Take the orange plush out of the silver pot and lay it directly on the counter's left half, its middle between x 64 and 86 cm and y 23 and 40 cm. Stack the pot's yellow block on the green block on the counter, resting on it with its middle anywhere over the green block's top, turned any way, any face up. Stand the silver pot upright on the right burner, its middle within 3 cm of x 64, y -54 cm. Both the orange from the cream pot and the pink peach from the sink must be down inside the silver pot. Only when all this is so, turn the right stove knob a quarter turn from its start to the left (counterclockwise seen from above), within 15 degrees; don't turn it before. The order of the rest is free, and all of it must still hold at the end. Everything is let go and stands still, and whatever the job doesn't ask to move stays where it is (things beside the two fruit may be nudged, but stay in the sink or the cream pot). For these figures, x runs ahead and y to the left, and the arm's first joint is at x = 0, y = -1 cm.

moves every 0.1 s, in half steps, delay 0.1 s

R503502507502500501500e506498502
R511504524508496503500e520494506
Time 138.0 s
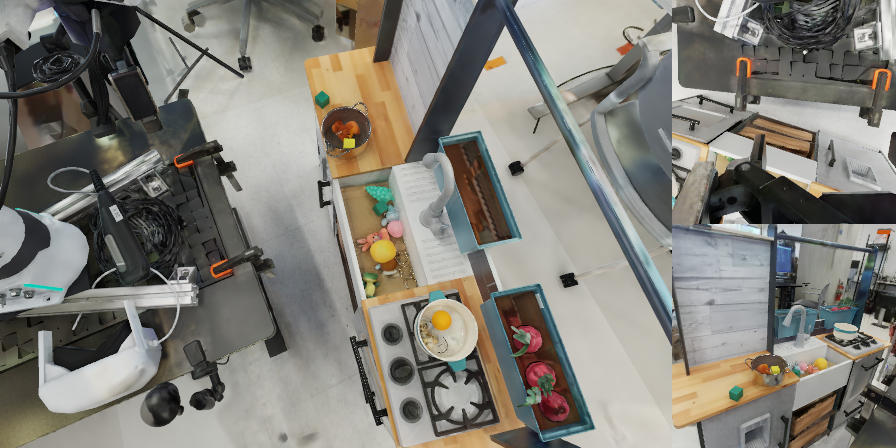C570 R428609335497597476452520585089e335509288

R522510552516492505500e542486512
R538516586525488509500e572478522
R558522617534486514500e605474533
R578530642540484516500e637472549
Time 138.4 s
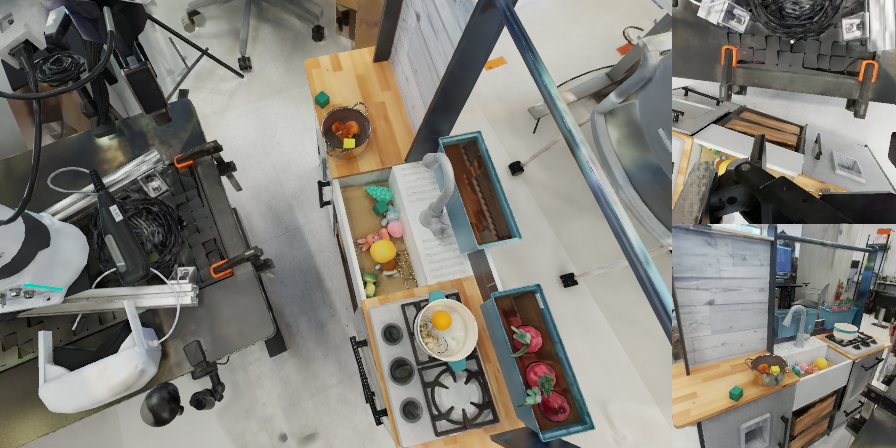C570 R431611343496599485448511584089e341507290

R598542659544484516500e664476563
R616558668545486514500e686486577
R634574670546488513500e698502592
R649594665542492508500e703522605
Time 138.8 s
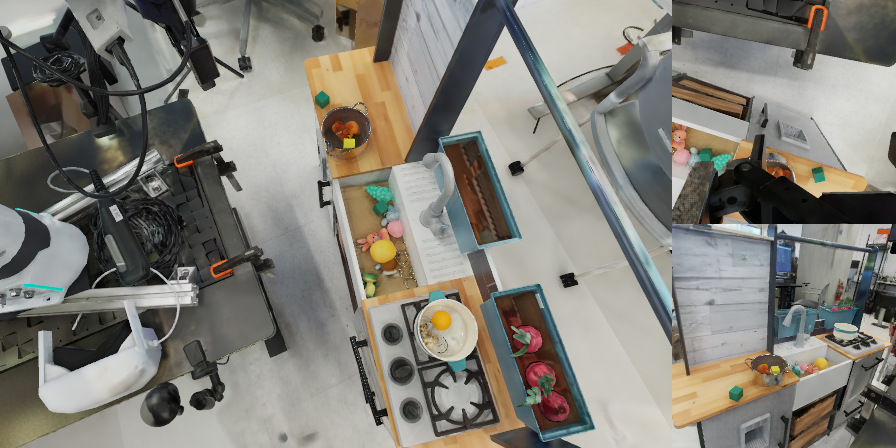C570 R444617365491599507442489580089e360506297

R662616655538496503500e703544617
R670636639533498497500e697566622
R674656617527500491500e685586627
R673672593520504484500e668606627
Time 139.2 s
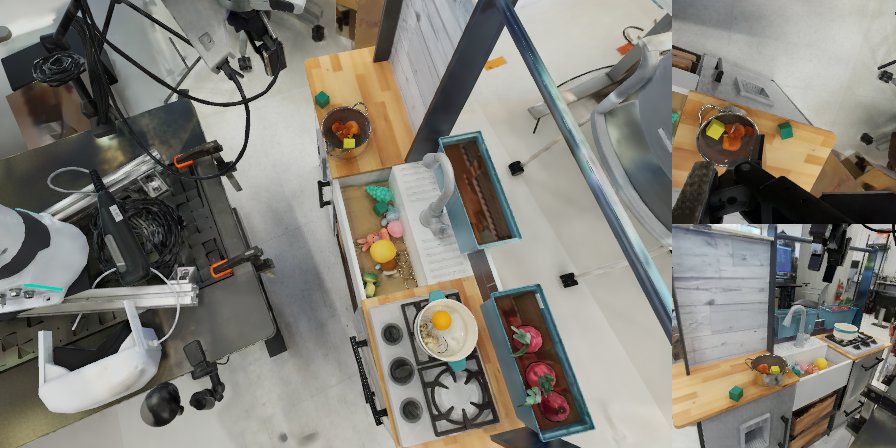C570 R465635384492596526441474577089e385511312

R666682570513504480500e648620625
R655684546505504477500e627628618
R639678527500504474500e606632610
R626666511495504473500e584630598
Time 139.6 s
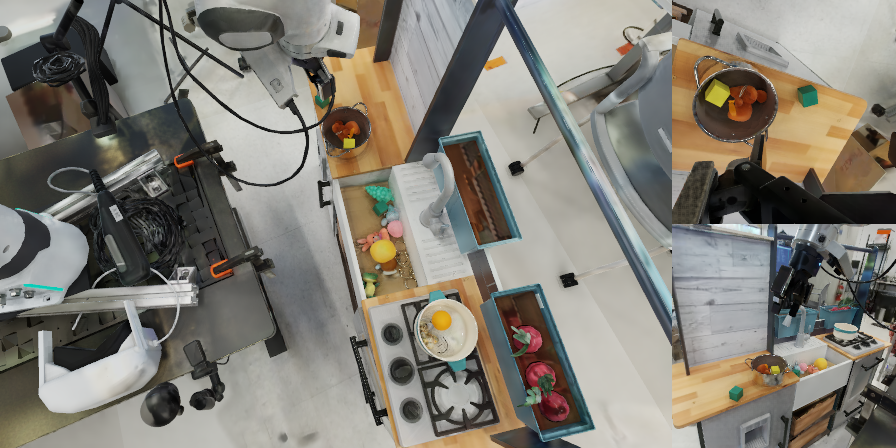C570 R485662390501595530441476578089e404526327

R609646500493502474500e565622584
R591622494492500476500e548608570
R574592495492500479500e534588555
R558558499495500482500e520562539
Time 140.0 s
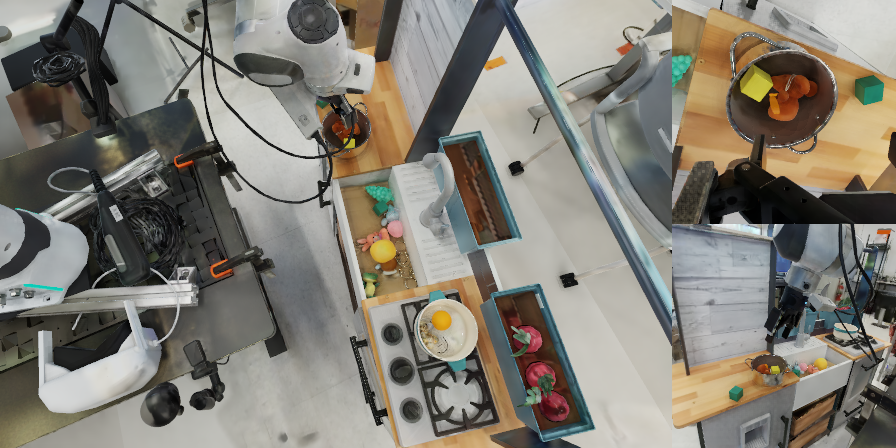C570 R496683388511596526441486579089e413541337

R542528505498498489500e511538524
R531506508500498493500
R525494509502498494500
R522490507
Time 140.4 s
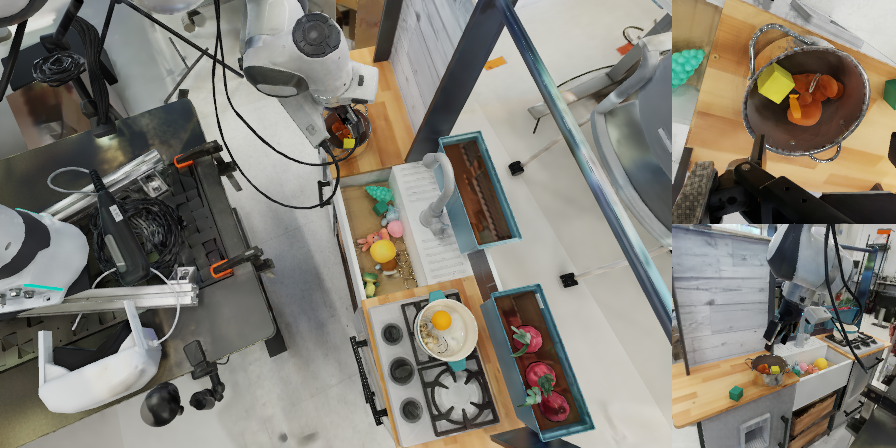C570 R499687388514596524440489579089e415546340

R517492506
R512496503
R506500502
R502504501
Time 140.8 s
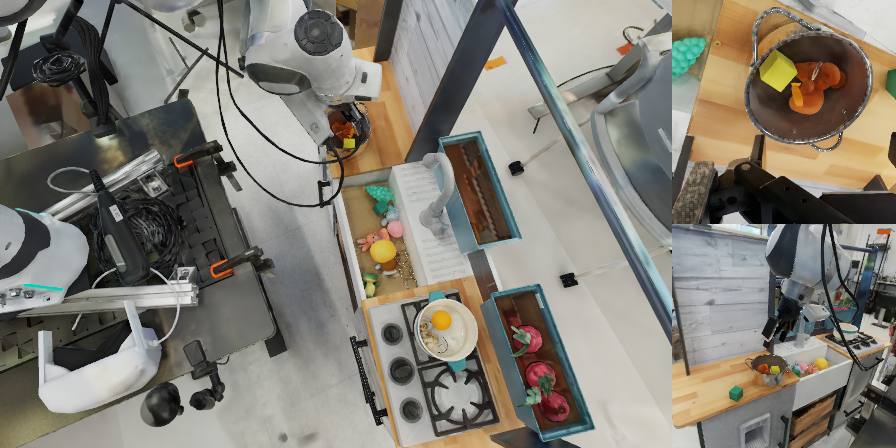C570 R501686389516596525440489579089e415546341

hold
hold
hold
hold
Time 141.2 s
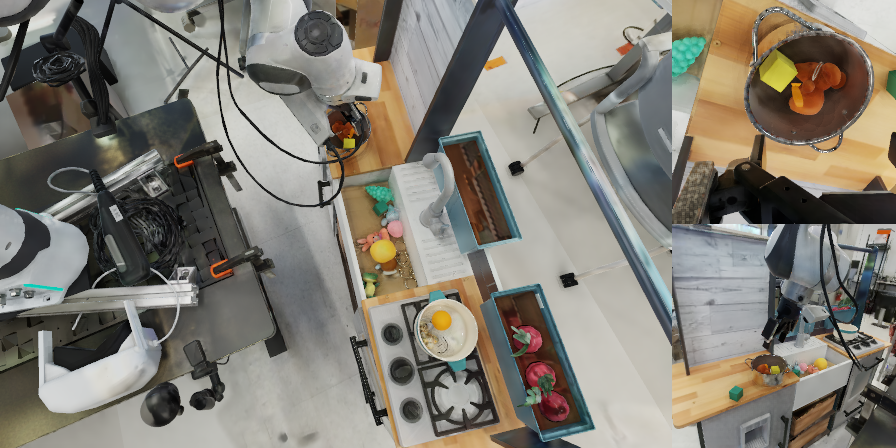C570 R501687389516596525439489579089e415547341

hold
hold
R506516506501500498461
R510536511499500497461
R514554519499498497463
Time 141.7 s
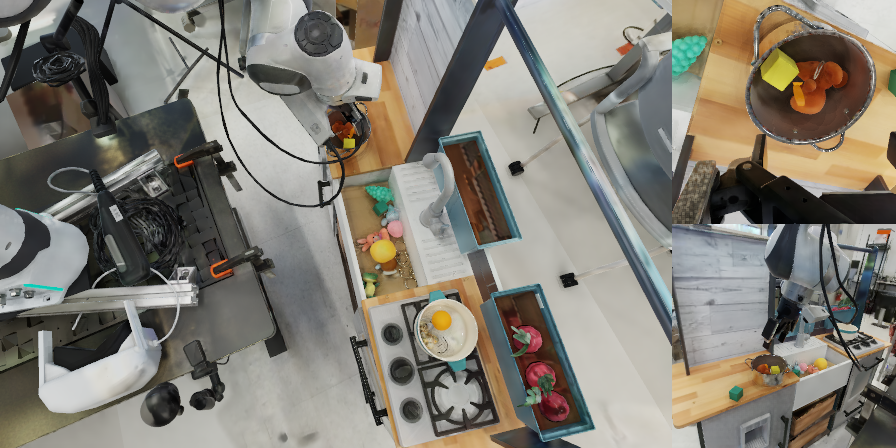C570 R502687389516596525439490579077e416548342

R516566524500496496473
R518570528502496497482
R521570530503496495492
R522568528
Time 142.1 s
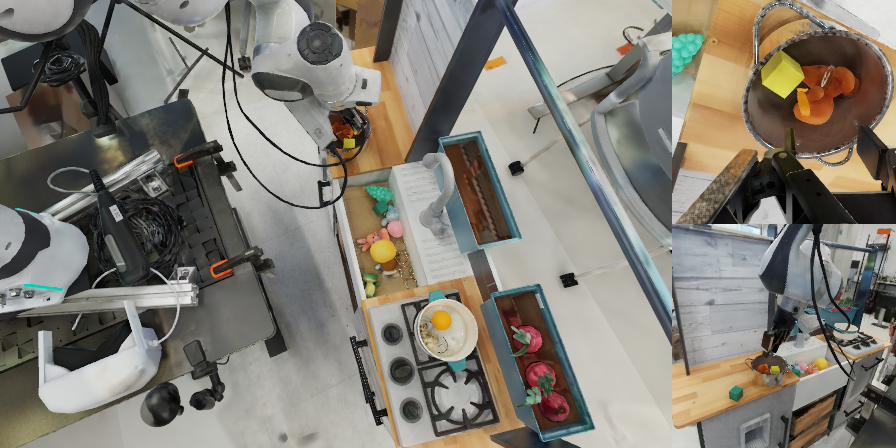C570 R503696391518596524438492578050e418556344

R523562524
R522554521
R520544517
R518532516
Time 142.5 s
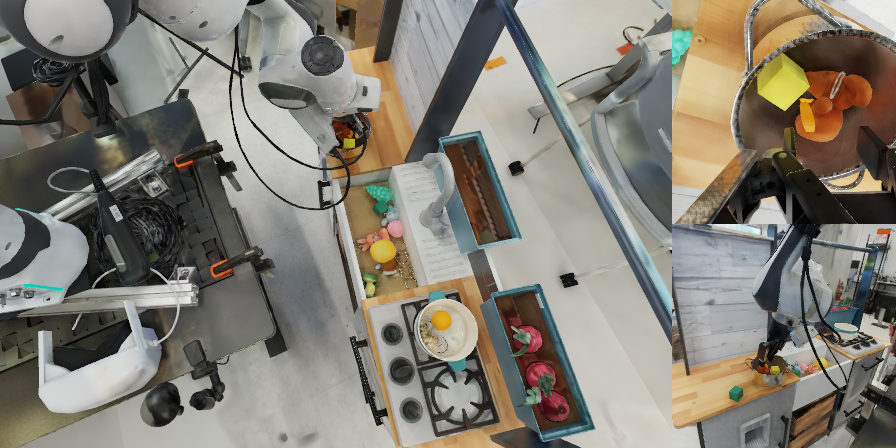C570 R505705393519595524437493577050e420564346

R513524513
R510520511
R505520510
R505520508
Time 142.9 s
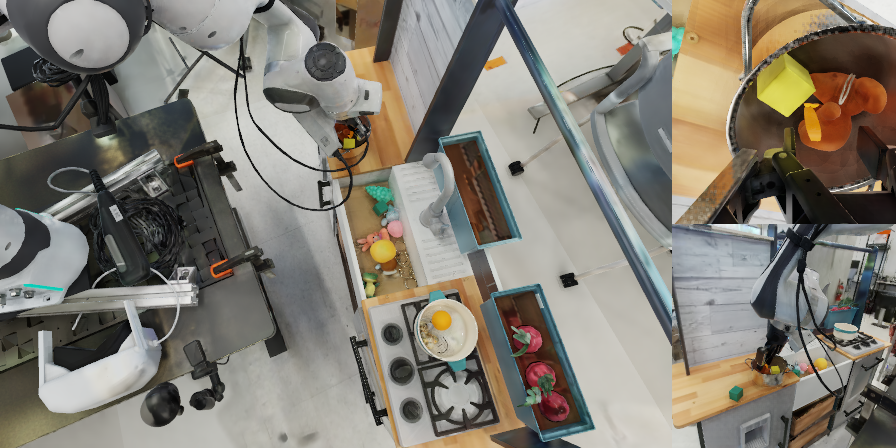C570 R506709395519595524437493577050e421568347

R505520508
R505516508
R505510508
R505506508
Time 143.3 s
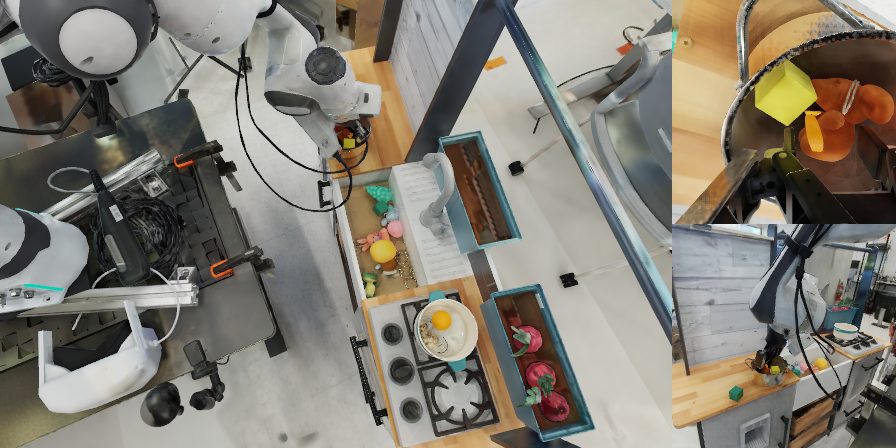C570 R506711395519595524437493577050e422570347

R504502505
R504500505
R502500504
R502500504
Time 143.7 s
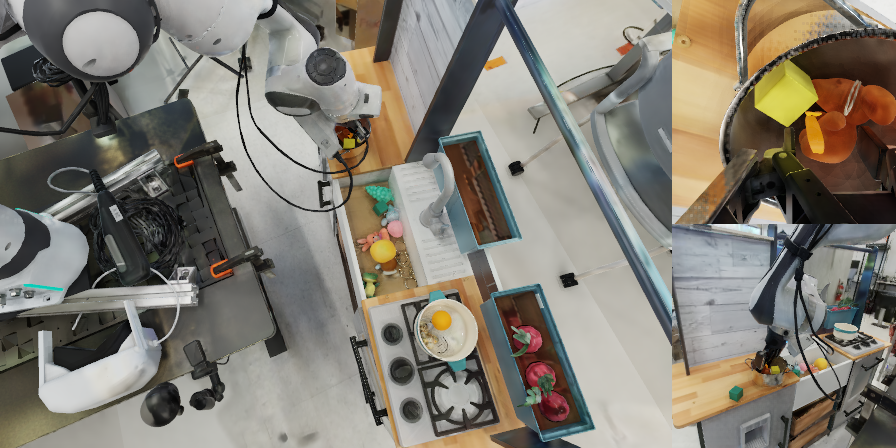C570 R506711395519595524437493577050e422571347

hold
hold
hold
hold
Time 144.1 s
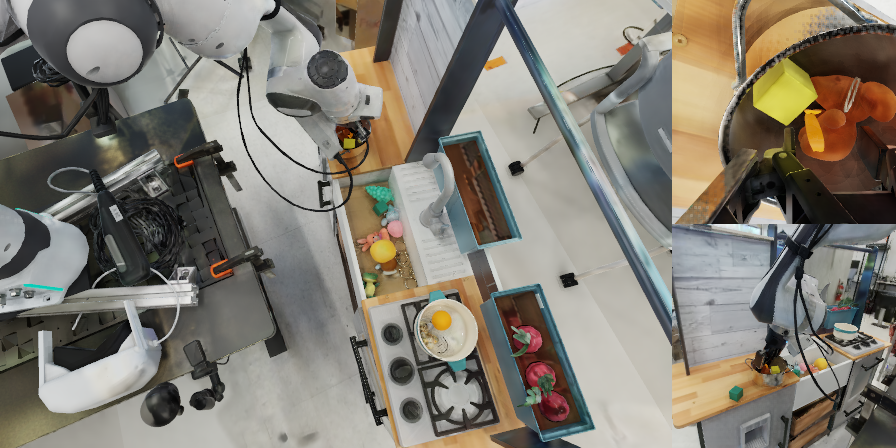C570 R506711395519595526438491578050e423571345

hold
hold
R500500500499500502460
R500500500499500502460
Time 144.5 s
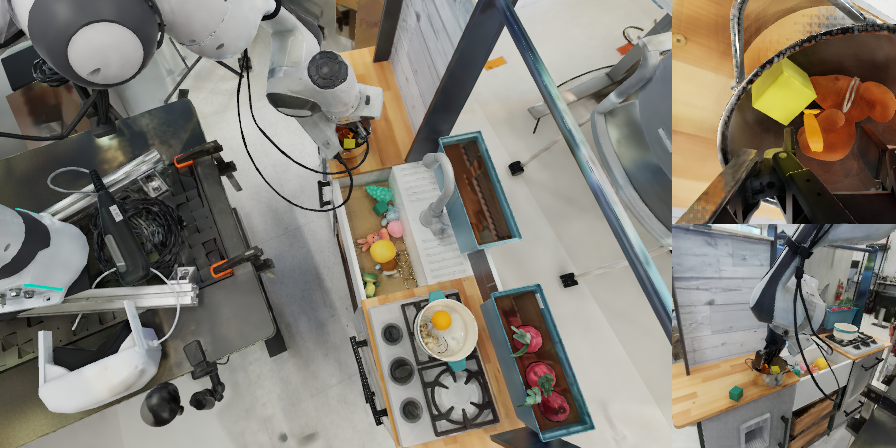C570 R506711396519595526437491577048e423571345

R500500500499500502460
R498500499499500502463
R498500499497500501468
R498500499499500502469
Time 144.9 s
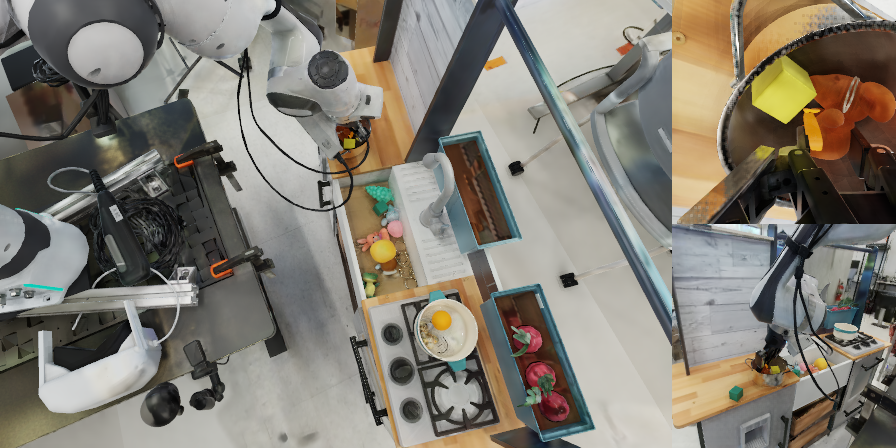C570 R506711396519595526437491577031e423571345

R498500499499500502469
R498500499499502502469
hold
hold
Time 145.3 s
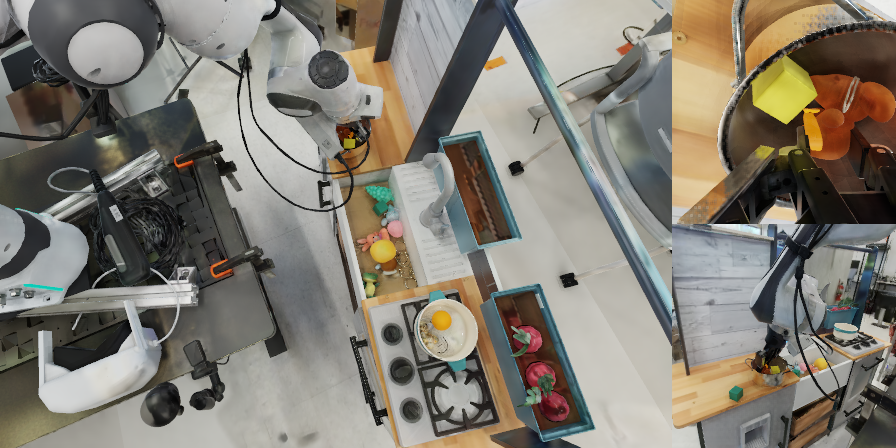C570 R506711395518595526437491577031e423571345

hold
hold
R489472491
R480442480
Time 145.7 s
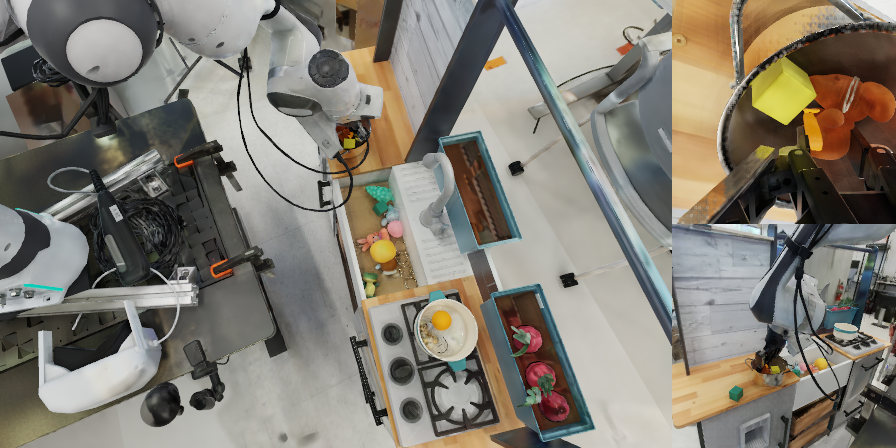C570 R506711396518595525438491578031e422569345

R471400467
R460364455
R464366486500490500490
R467384519499482502490
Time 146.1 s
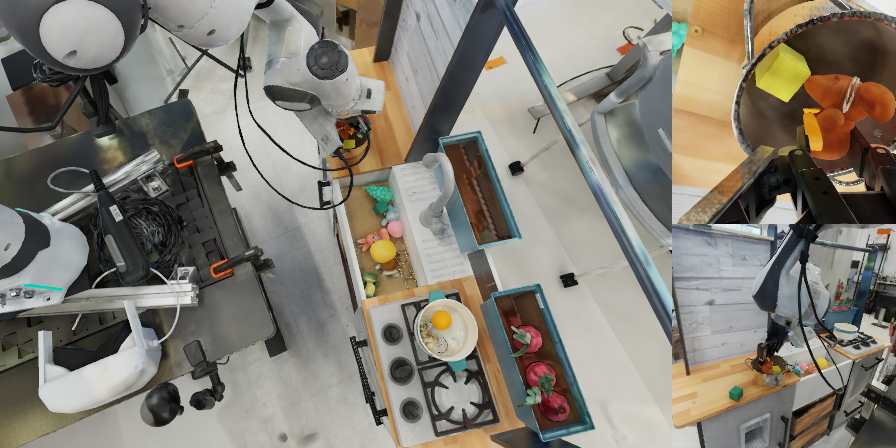C570 R507699394519595526438491578031e421562345

R468416536499478502490
R477452554499476502490
R488480564497478501490
R502492572497478501490
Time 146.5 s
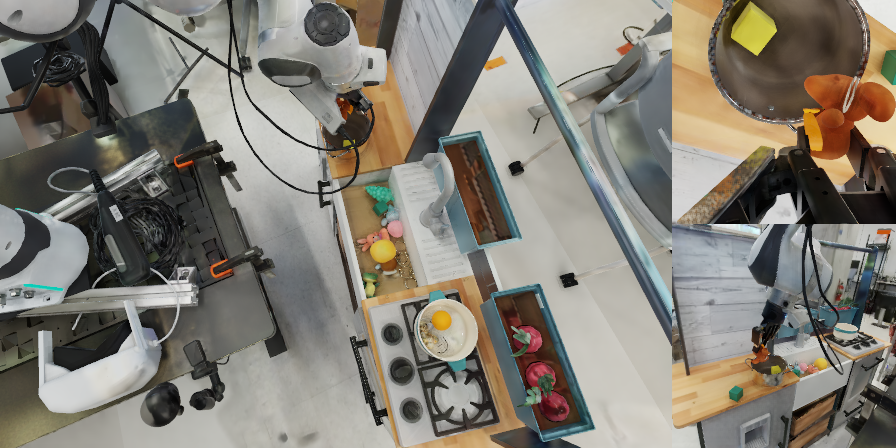C570 R504689402516595528430491570031e417555345

R516504583500478500490
R526516590500478500490
R532524591501478498490
R534542588501478498490
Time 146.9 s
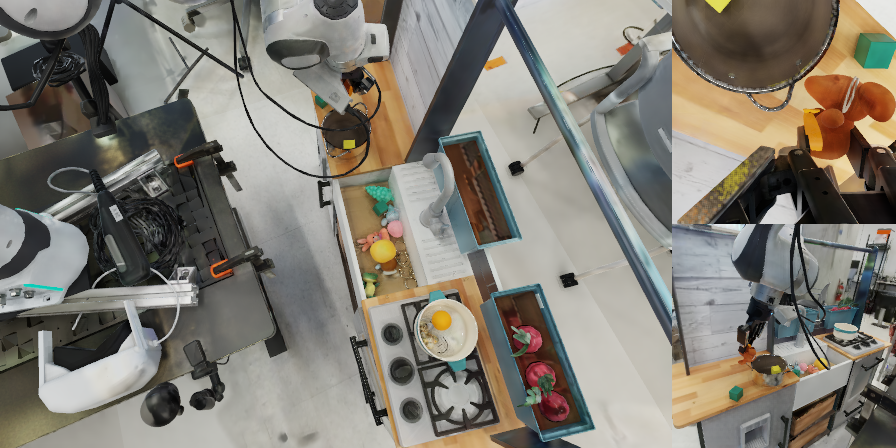C570 R505689414511595529422491562031e417561348

R534556585501476498490
R534566581501478498490
R530574564502480497490
R529572547502482497490
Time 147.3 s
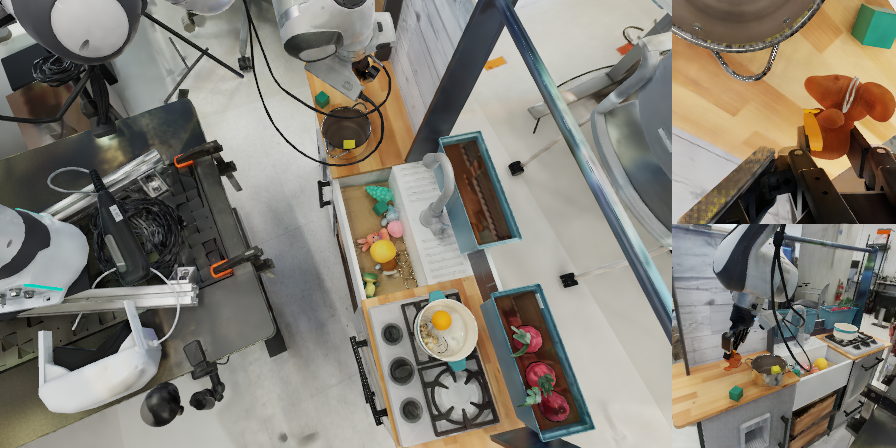C570 R506696425508595529415491553031e418573351

R526566533504484498490
R526554523504486498490
R526540519506488499490
R525530513506490499490
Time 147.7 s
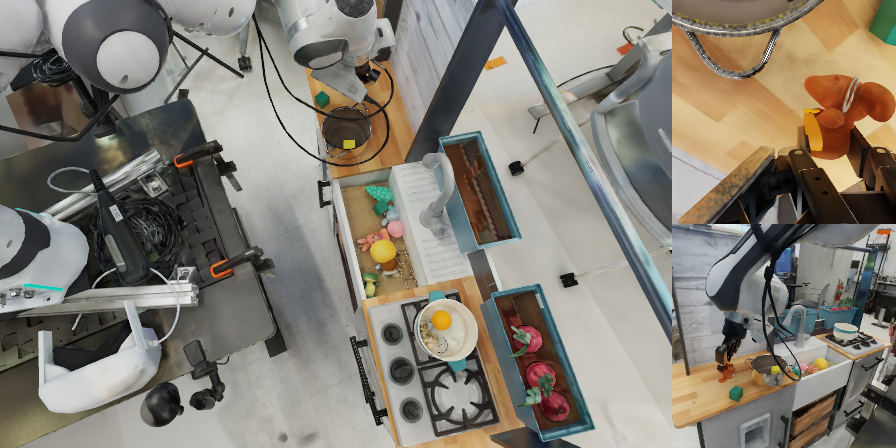C570 R507706429506596528412492548031e419586352

R522522509506492499490
R519518507507494497490
R516516505506494499490
R513516501506496499490
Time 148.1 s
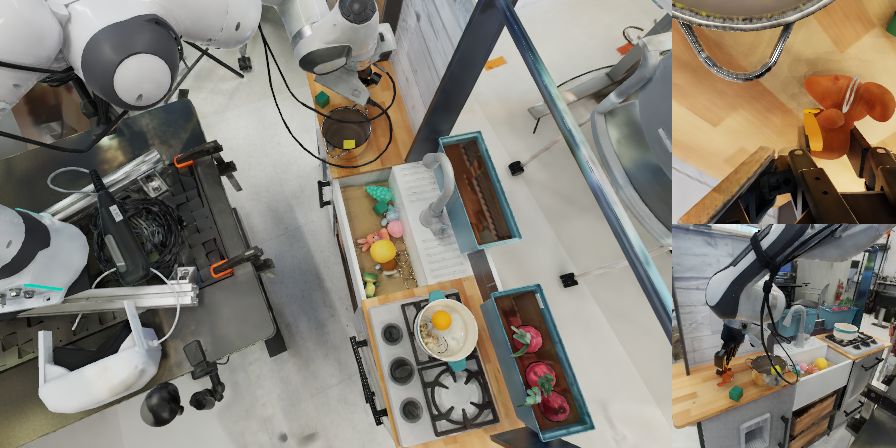C570 R508710430506596528412492546031e420592351

R513516501506496499490
R514510500506496499490
R514504500506496499490
R514498500506496499490
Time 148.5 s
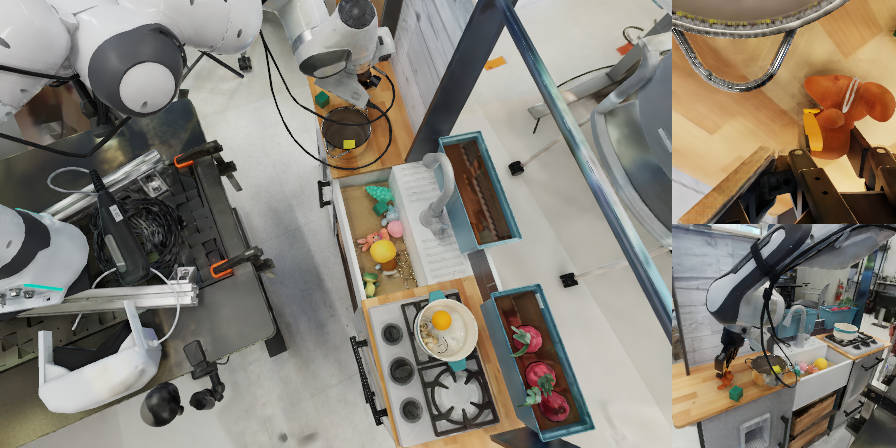C570 R508712430506596528411492546031e420595351

R514496500506496499490
R513496499506496499490
R513496499506496499490
R510498499
